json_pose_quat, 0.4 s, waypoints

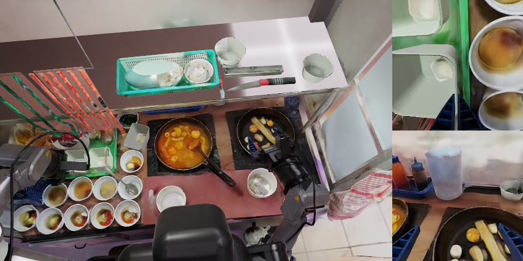R 434 -312 148, 91 27 -31, 27 -96 -5, 101. L 385 437 86, 14 2 -99, -99 5 -14, 3. Camera 49 -47 1089, 41 -2 -91, -9 -100 -2
{"right": {"position": [0.434, -0.312, 0.148], "rotation": [0.100, -0.802, -0.095, -0.581], "gripper": 0.101}, "left": {"position": [0.385, 0.437, 0.086], "rotation": [0.057, -0.689, 0.721, -0.043], "gripper": 0.003}}

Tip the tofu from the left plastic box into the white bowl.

{"left": {"position": [0.384, 0.438, 0.079], "rotation": [0.056, -0.689, 0.721, -0.041], "gripper": 0.000}}
